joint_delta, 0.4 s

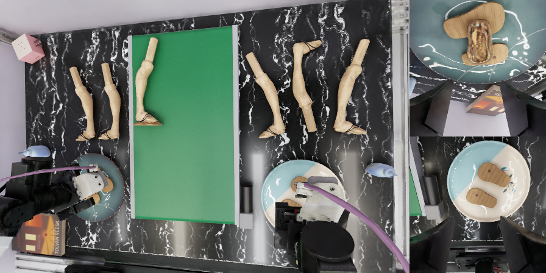R joints 4 78 72 -59 2 4, 283 -285 182, 42 0 -91, 0 -100 0, 62. L joints -8 101 75 -66 -1 57, 295 303 93, -2 2 -100, -90 -43 1, 66. Camera 453 -198 705, -1 20 -98, -1 -98 -20

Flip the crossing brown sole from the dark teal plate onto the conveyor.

R500500500500500500501 L503495493498510501501
